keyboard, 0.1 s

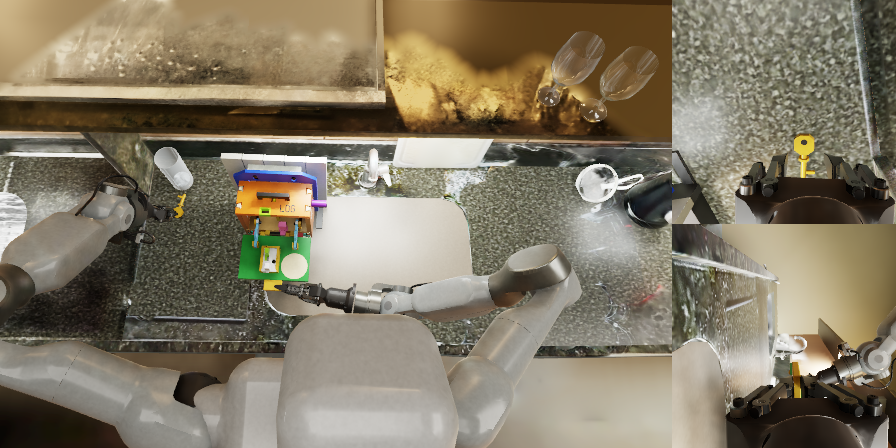R -127 1119 228, -98 0 18, -1 -100 -1, 11. L -436 1151 438, 10 94 32, -96 1 27, 43. Camera 1217, 1 94 33, 100 -1 0

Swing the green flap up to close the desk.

R> r9 k3 j1 x1
